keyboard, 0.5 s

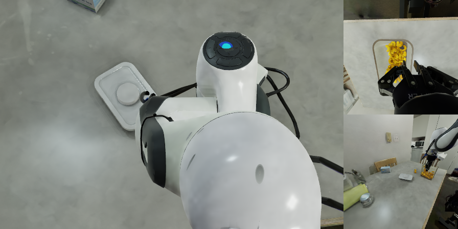R 95 890 351, 6 100 1, -99 6 -13, 34. Camera 1014, 0 91 42, 100 0 0

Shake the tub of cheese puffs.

> x34
